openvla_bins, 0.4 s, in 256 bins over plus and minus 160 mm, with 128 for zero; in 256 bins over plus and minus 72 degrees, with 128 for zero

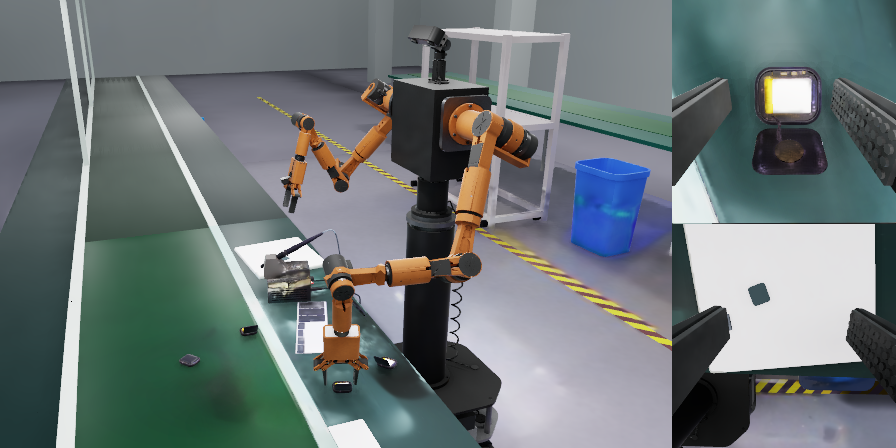R -177 -54 2266, -23 94 23, -33 -30 89, 72. L 11 390 1520, -1 76 65, 100 -1 3, 65. Camera 912, 0 -94 -34

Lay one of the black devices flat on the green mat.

128 128 128 128 128 128 254 126 129 129 128 127 129 140
